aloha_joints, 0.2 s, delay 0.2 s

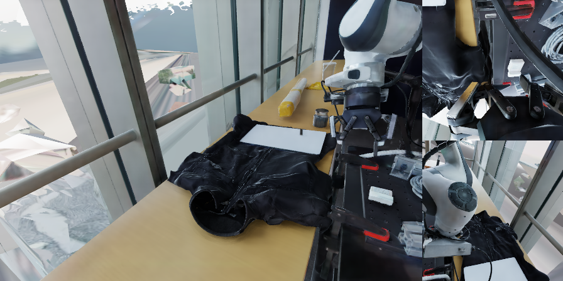R joints -11 -1 -4 -158 35 136 -137, 319 -17 108, -13 43 -89, -99 -4 12, 62. Camera 347 563 407, 55 -72 -44, -82 -56 -10
[-0.196, -0.025, -0.071, -2.749, 0.616, 2.380, -2.386, 0.70]

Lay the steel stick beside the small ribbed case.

[-0.226, 0.002, -0.094, -2.652, 0.449, 2.376, -2.314, 0.71]
